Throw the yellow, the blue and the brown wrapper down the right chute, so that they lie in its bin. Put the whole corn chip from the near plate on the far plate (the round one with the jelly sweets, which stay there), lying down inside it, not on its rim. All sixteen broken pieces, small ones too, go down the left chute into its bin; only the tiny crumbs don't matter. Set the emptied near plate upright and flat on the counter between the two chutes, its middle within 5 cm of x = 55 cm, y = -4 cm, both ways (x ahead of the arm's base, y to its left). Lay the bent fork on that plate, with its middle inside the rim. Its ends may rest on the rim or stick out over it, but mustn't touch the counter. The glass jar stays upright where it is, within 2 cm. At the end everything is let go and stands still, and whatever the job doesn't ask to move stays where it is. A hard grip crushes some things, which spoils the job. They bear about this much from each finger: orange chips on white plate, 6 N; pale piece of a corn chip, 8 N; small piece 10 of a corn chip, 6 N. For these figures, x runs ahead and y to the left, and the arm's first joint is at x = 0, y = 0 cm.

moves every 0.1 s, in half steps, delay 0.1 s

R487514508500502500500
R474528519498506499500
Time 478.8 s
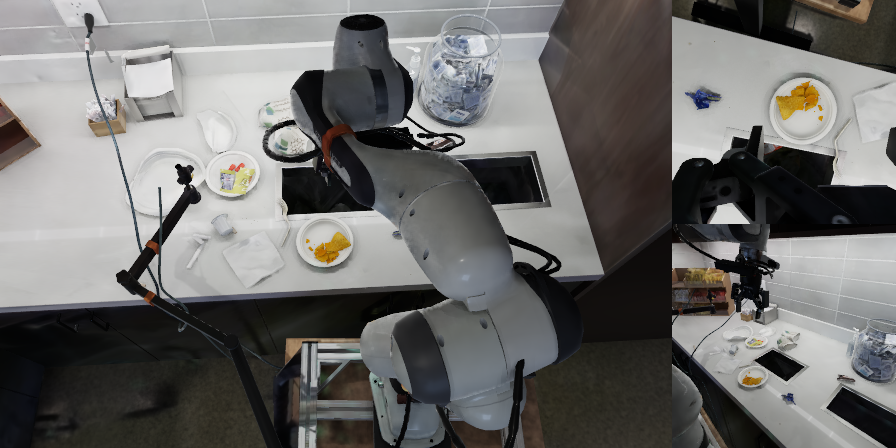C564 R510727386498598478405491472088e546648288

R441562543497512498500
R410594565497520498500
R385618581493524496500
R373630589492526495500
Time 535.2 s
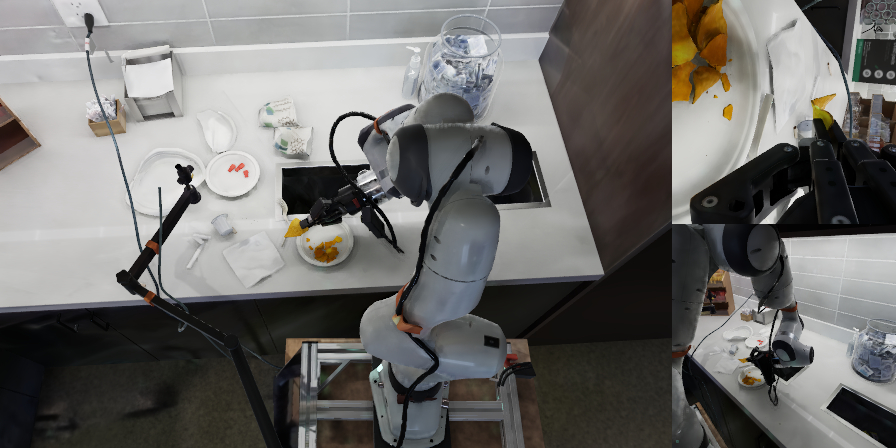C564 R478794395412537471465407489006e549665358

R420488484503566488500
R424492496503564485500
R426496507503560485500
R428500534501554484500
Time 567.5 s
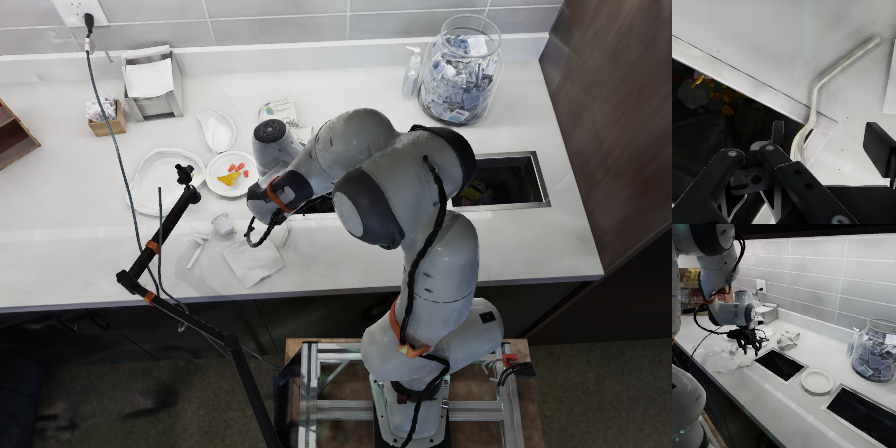C564 R468801408500600500415500447061e528658344

hold
hold
hold
hold
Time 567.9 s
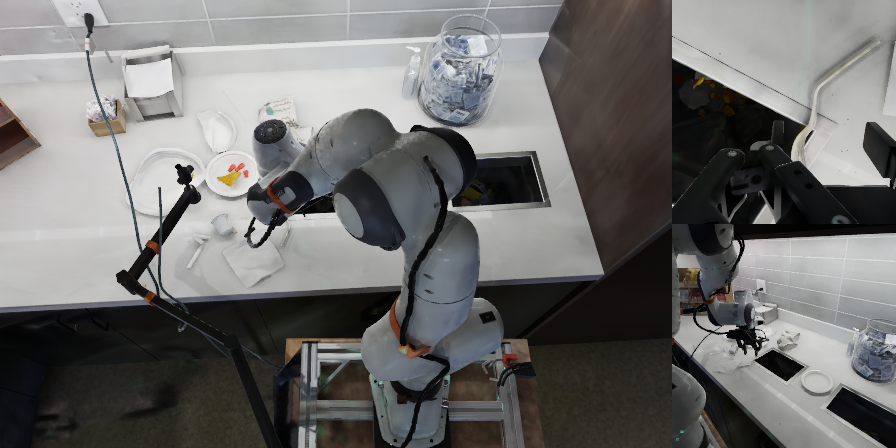C564 R469801408500600500415500447061e528657344

hold
R502514497499506502468
R504528493499512502468
R504540493501514503471
R504550498501514503481
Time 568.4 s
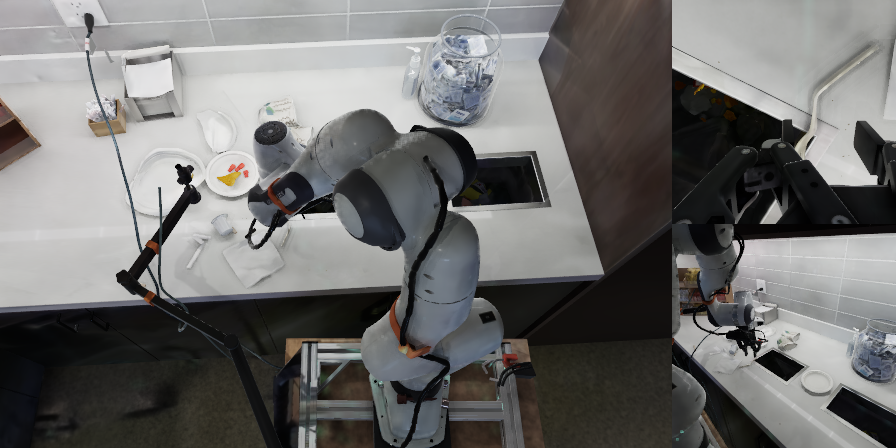C564 R470802406501600499413501450044e528658344

R499556504502510504491
R495558508502506504500
R491556511
R490552512
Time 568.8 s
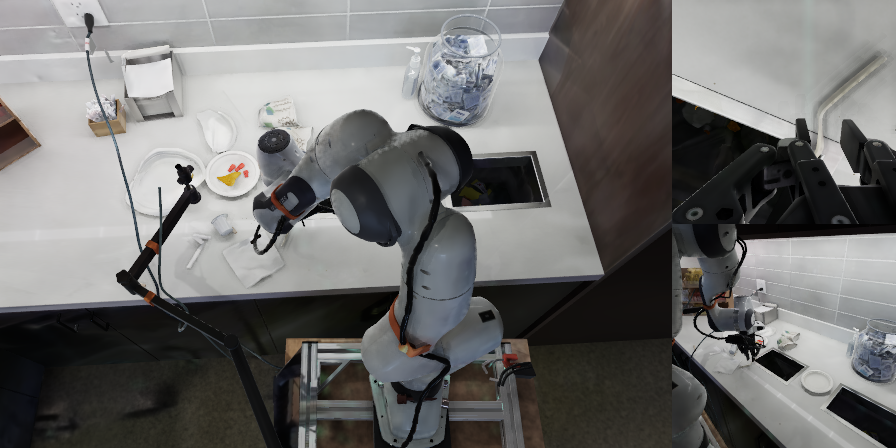C564 R471808405501600499411501455030e527659347

R490540512
R490528515
R489520517
R489514517
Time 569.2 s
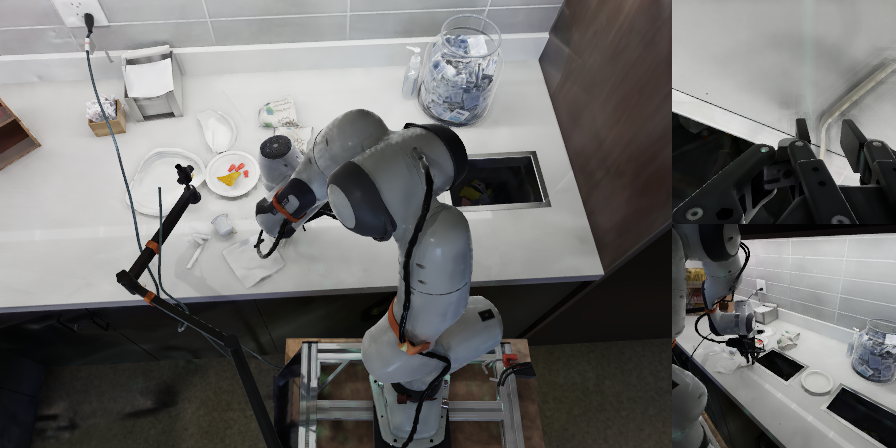C564 R471811404501600499411501455030e526661349

R489514517
R489514517
R490514515502500501470
R493512510502500501470
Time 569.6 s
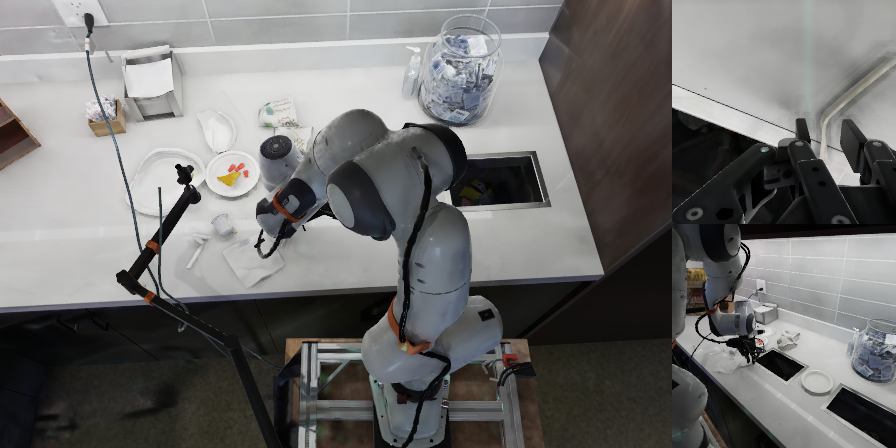C564 R471811405500600500411500455028e525661349

R494508506500500500473
R496504502500500500482
R499500502500500500492
R501500498500500500495
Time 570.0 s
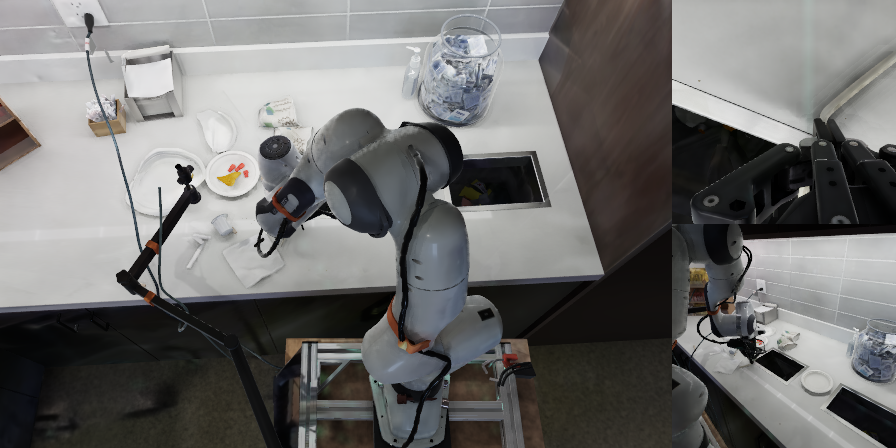C564 R469813407500600500411500455004e525663351

R502500497500500500495
R502500497500500500495
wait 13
R501478498
R501458498
R510420499
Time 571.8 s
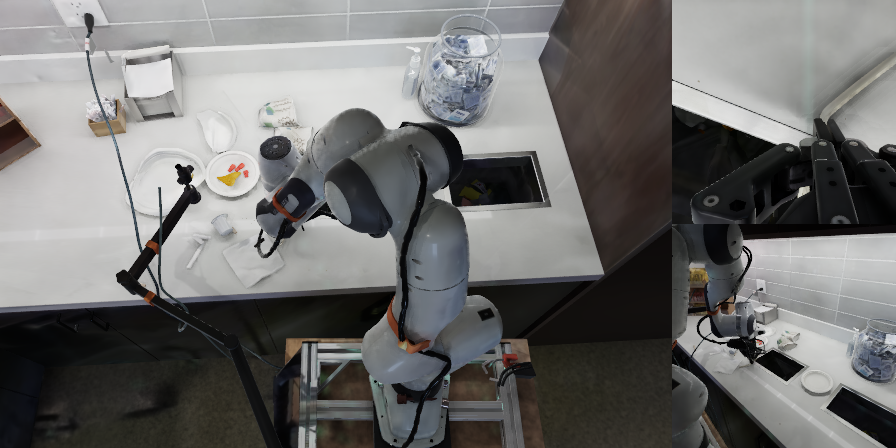C564 R470813407500600501411500455004e525661349

R517386499
R533390497
R547410495
R574440493497496498495
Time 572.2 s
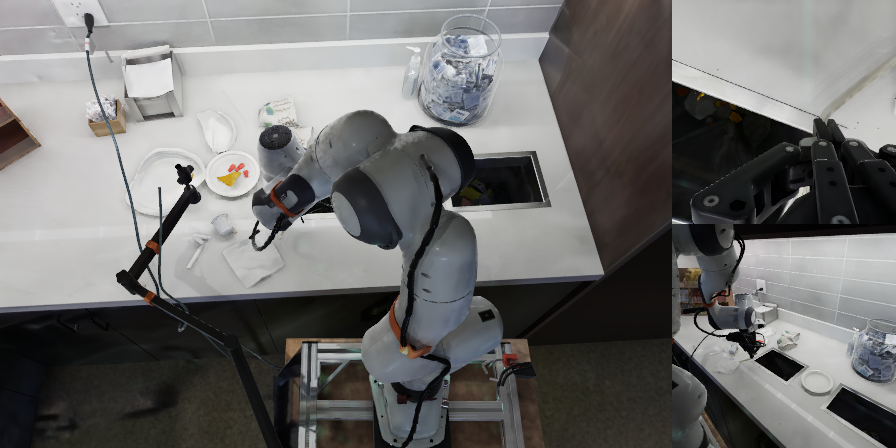C564 R472800408500600502410501457004e528657343

R595464493496494499495
R634476499496494499495
R664480504496494499496
R684480510
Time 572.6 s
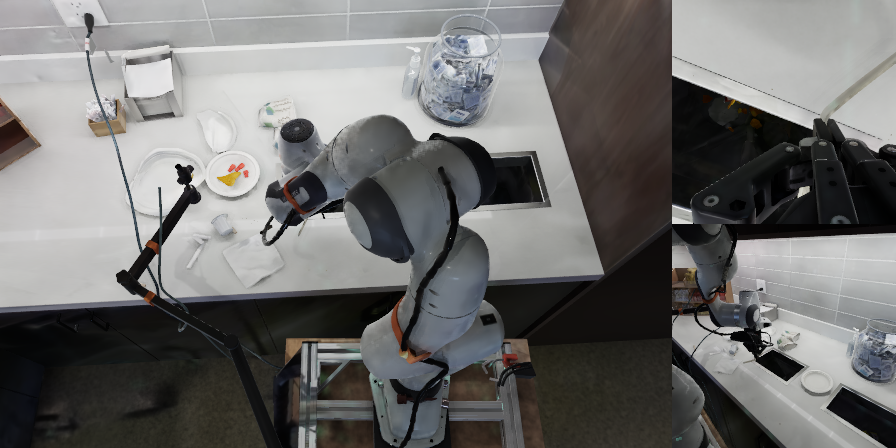C564 R486798408501600501410501456004e533653337

R691480515
R685480527502496504495
R679482540502496504496
R665486569502494504496
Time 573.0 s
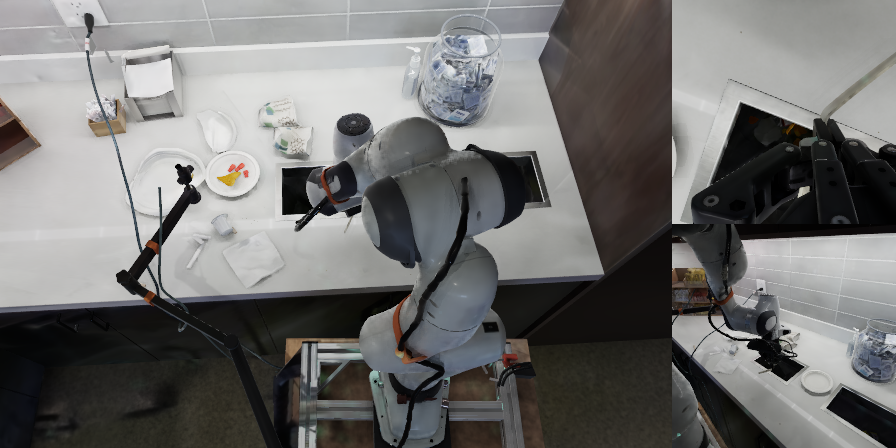C564 R516798410502600499410501457004e539651333

R654490593502494504496
R638494621501494506496
R628502641499494504496
R609510640497494505496
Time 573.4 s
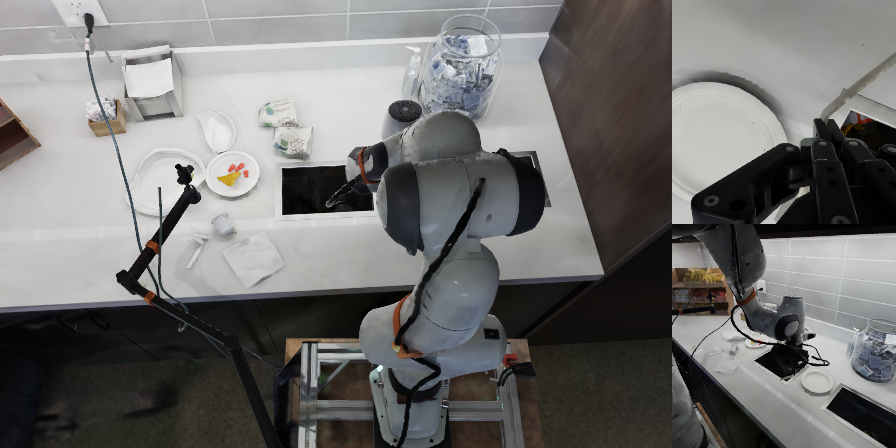C564 R541796421502600502410503457004e545652335

R596516632494494506496
R568516604494494506496
R545512582494494506496
R520508554496494507496
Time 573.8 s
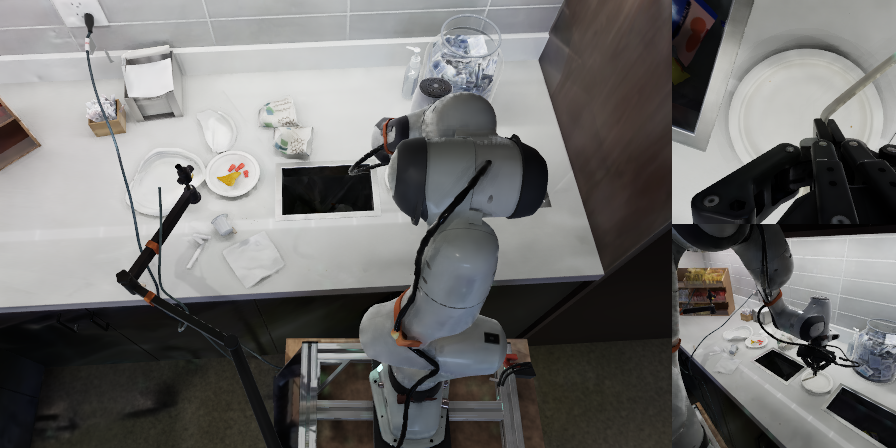C564 R557798438502600502410503457004e549657347

R504502534496494507496
R499496521497494505496
R497494515497496505496
R497492512497496505496
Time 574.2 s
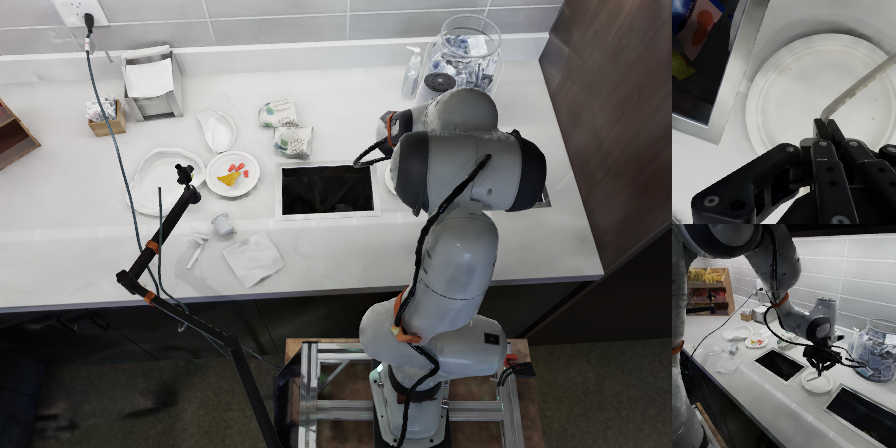C564 R558799441502600502410503457004e550659350

R497492512497496505496
R497494512497496505496
R499498509
R499502504
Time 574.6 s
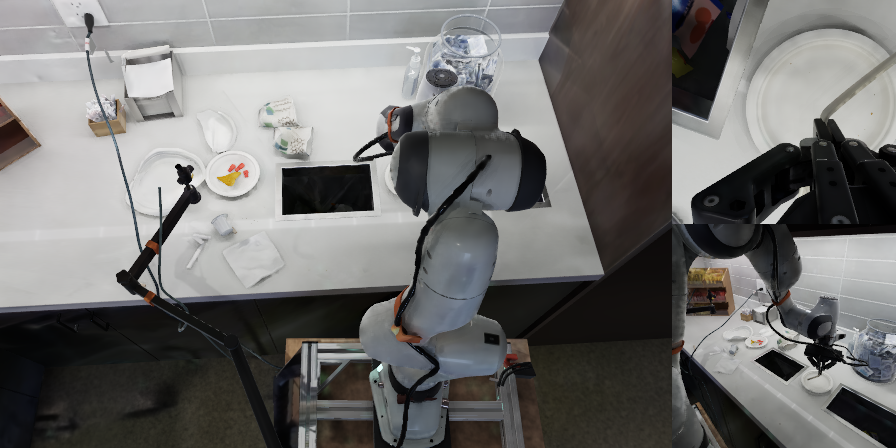C564 R558798442501600500410501455004e550659350

R499504502
hold
hold
hold
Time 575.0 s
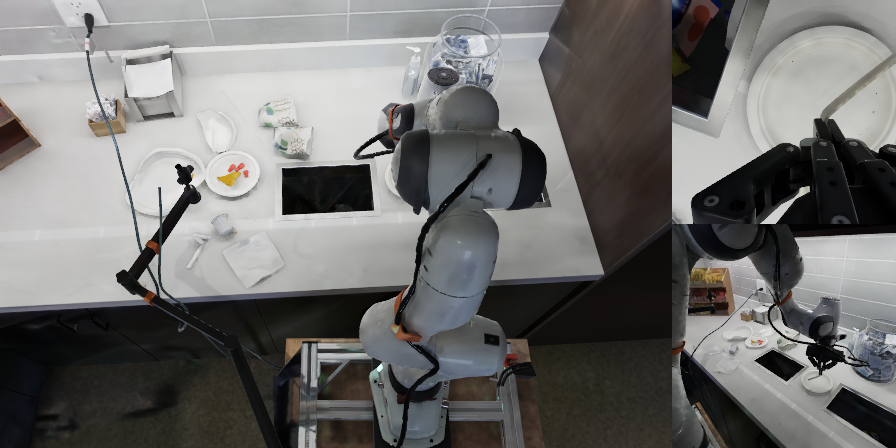C564 R558798443500600500411500455004e551660351

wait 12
R499514497
R499530494
R498546492
R499560494
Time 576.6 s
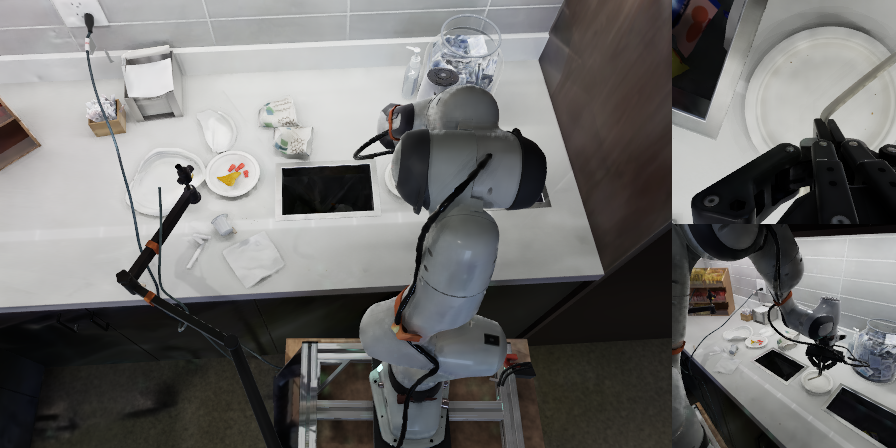C564 R558800442499600499411499455004e551660352

R498562499
R501556503
R499540504
R501526506
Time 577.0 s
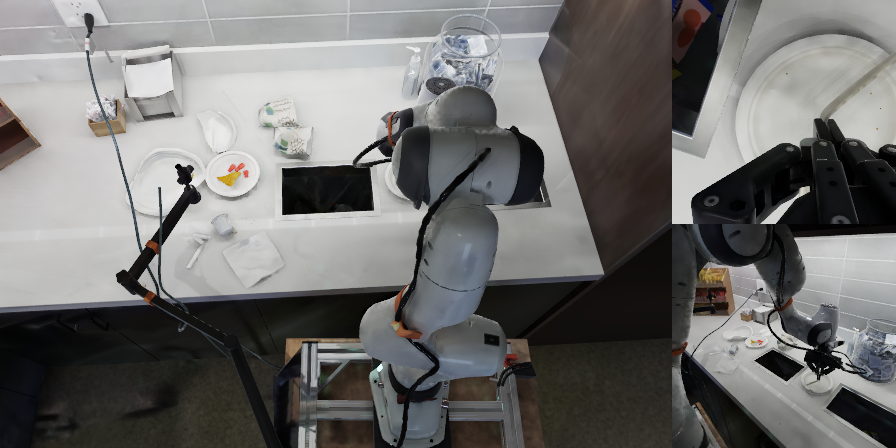C564 R557806441499600498411498455004e551662355

R502516508
R502512508
R502512508
R501512506
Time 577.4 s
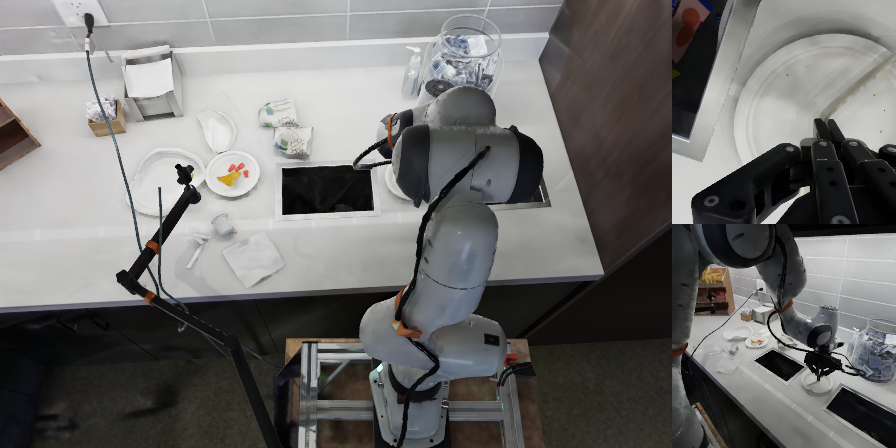C564 R557807441499600499411499455004e552663356

R501510503501500498526
R502506501501500498526
R502502501501500498524
R500500500501500498515
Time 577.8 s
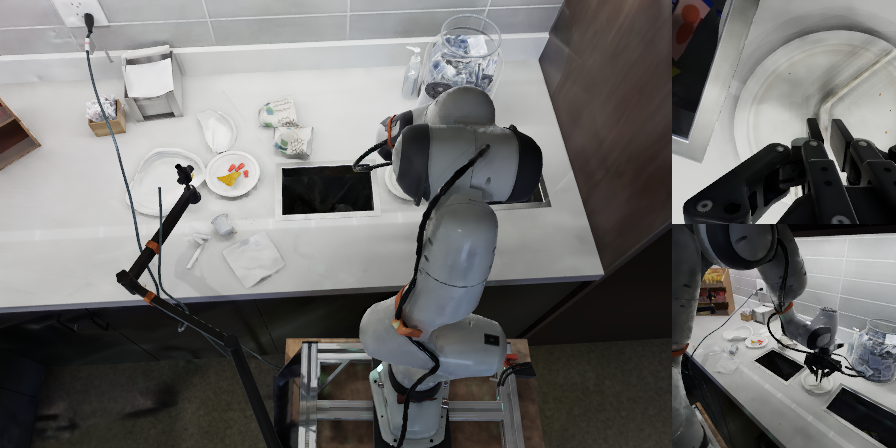C564 R557808442499600500411499455023e552664357

R501498498501500498506
hold
R502498497
R502498497
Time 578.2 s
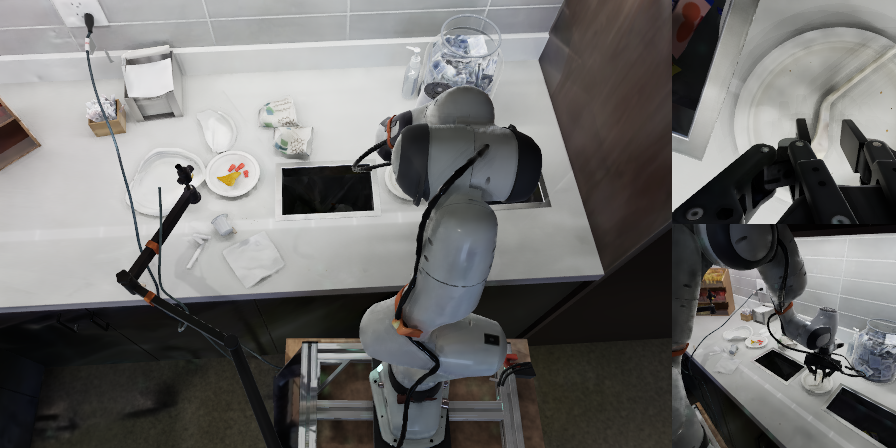C564 R557808442499600501411500455029e551664357

R502498497
hold
hold
hold
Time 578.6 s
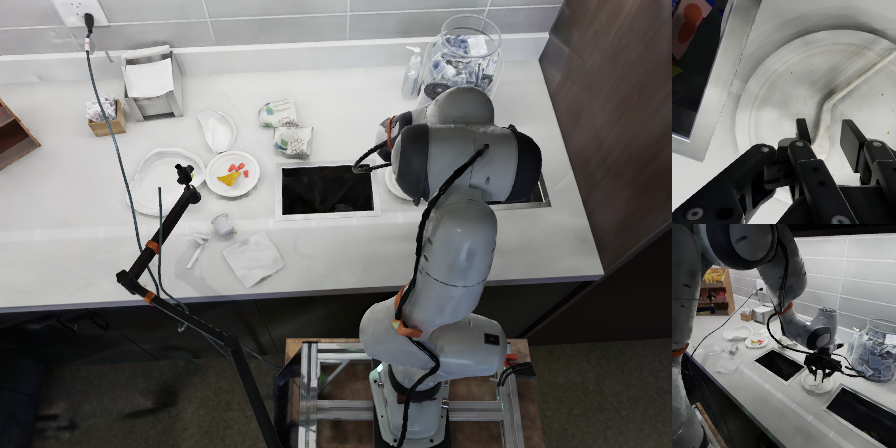C564 R558809442500600501411500455029e551664357

hold
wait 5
R499482497
R499468497
R497434491498500499540
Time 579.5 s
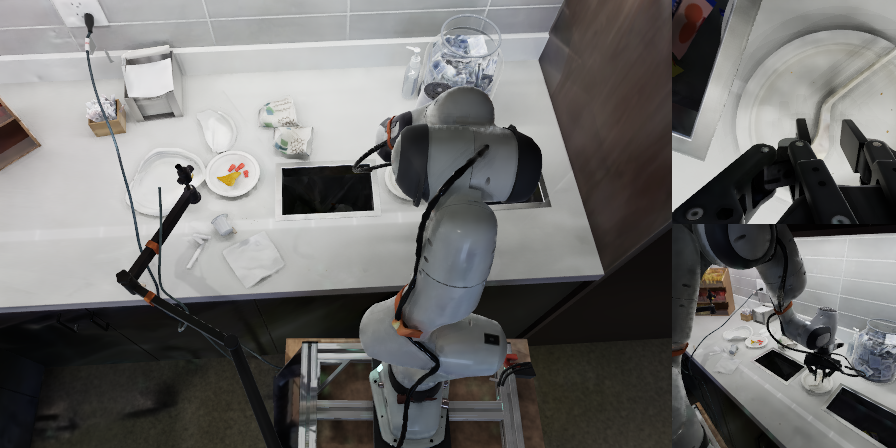C564 R558807442500600502411501455029e551662355

R493404481497500501540
R483376456496500499540
R477358433494500501540
R474368423496500502538
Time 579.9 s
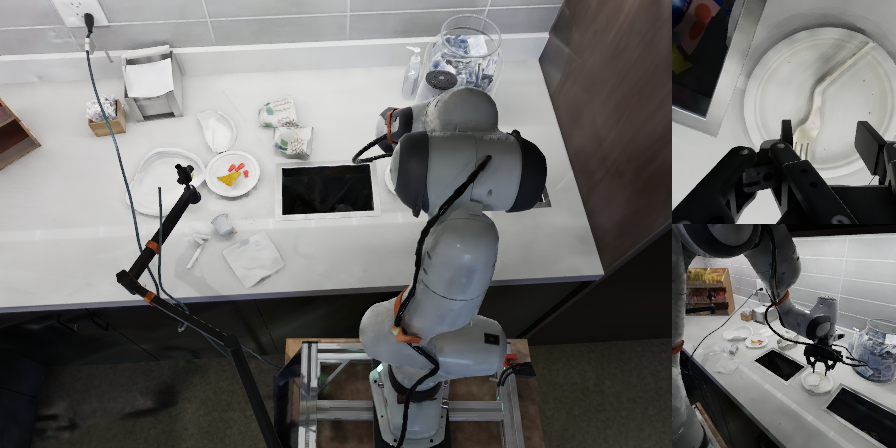C564 R557793440501600502411501455059e549657345

R472382422496500502529
R476416434498500503520
R478444450497500505511
R481474466
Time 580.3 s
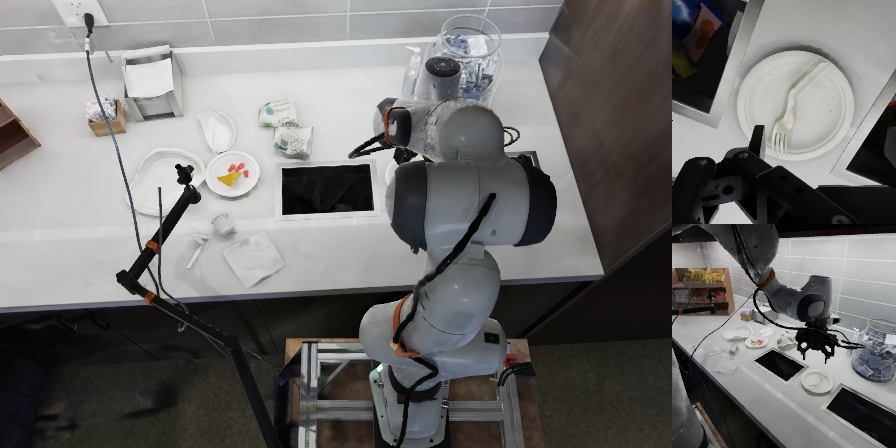C564 R555777431502600502411503454088e547650331

R484490480495502504500
R485500490495500504500
R486502496495500504500
R488500497495500504500
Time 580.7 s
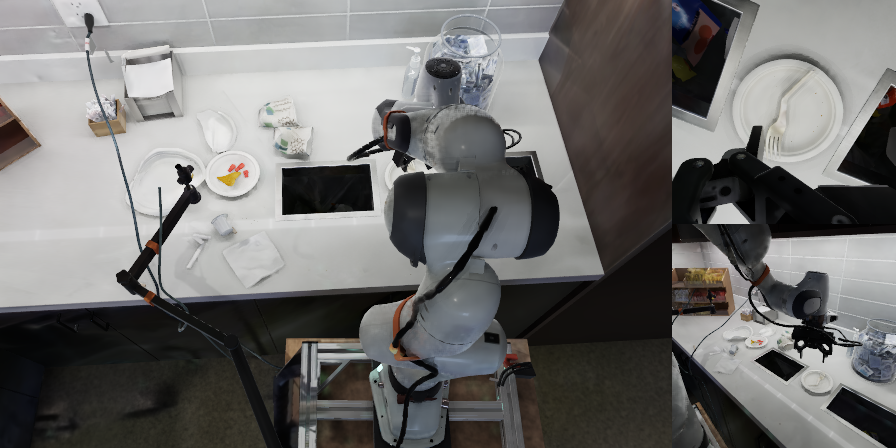C564 R554776429502600502411503455088e546649327

R488498500
R490498501
R492496505
R498496506
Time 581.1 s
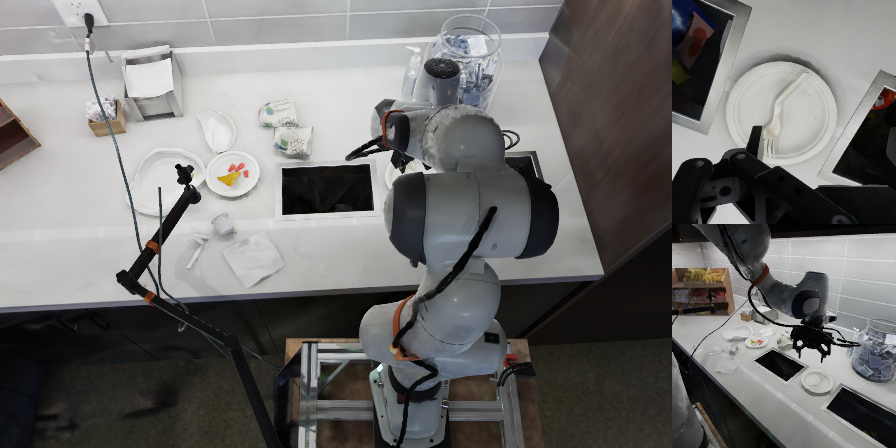C564 R553776428501600501411501455088e546649327

R501498506
R504500505
R505504503
R503504502
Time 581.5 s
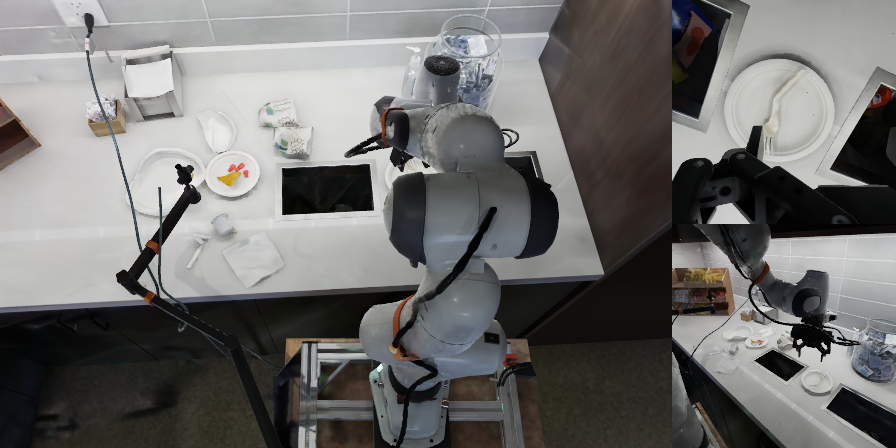C564 R553775429500600500411500455088e546649327

R502506501
R501504503
R501504503
hold
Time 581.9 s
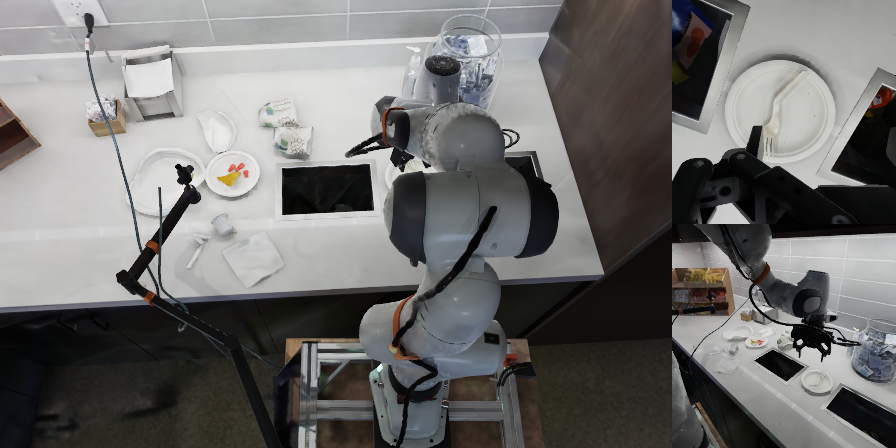C564 R553776429500600500411500455088e546649327

hold
hold
hold
hold
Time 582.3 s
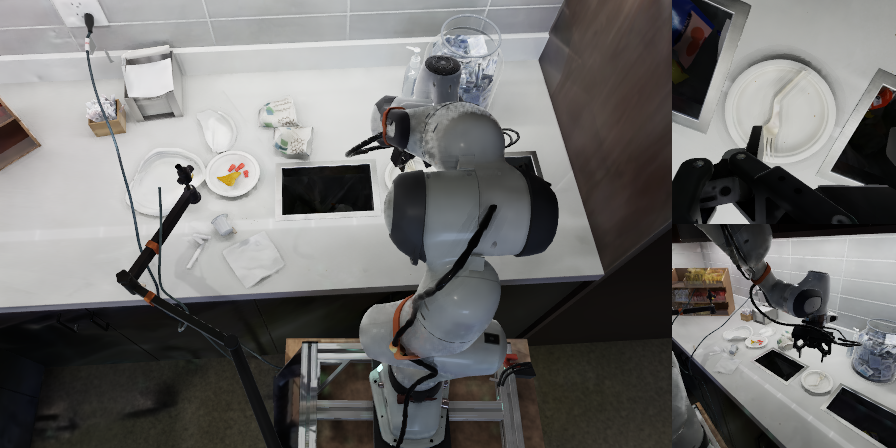C564 R553776429500600500411500455088e546649328

hold
hold
hold
hold
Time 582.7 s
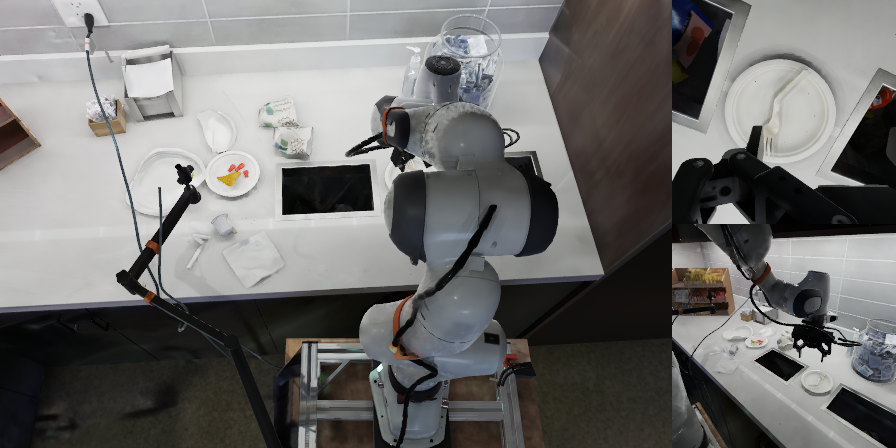C564 R553776429500600500411500455088e546649328

hold
hold
hold
hold
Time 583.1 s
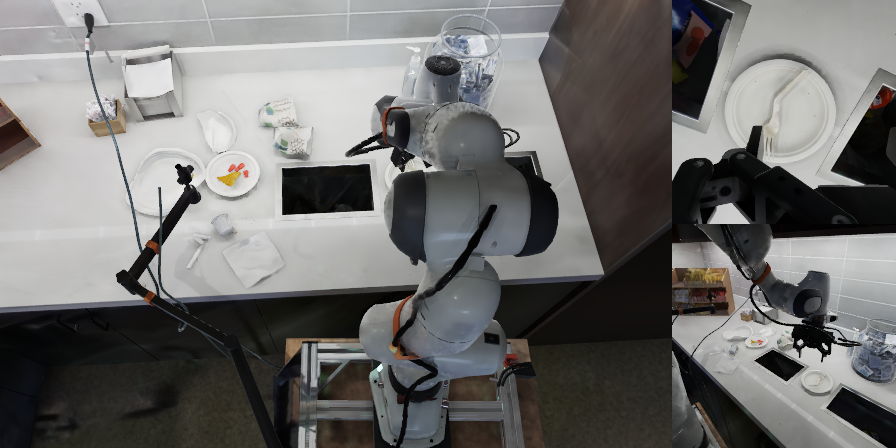C564 R553776429500600500411500455088e546649328

hold
hold
hold
hold
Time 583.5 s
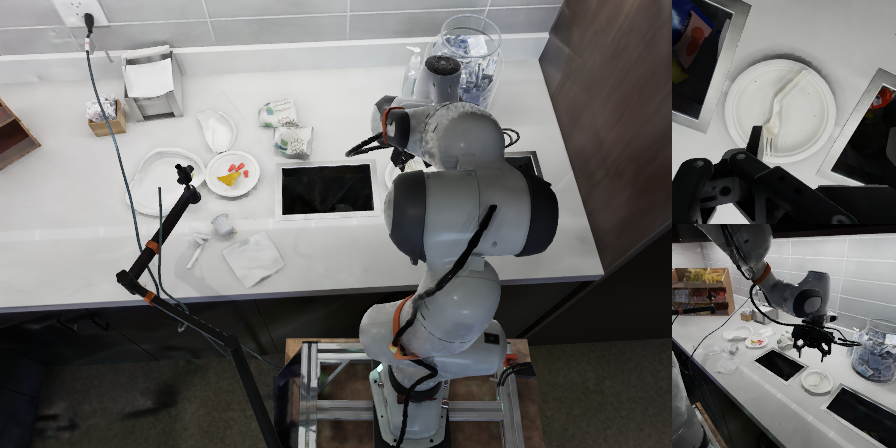C564 R553776429500600500411500455088e546649328

done
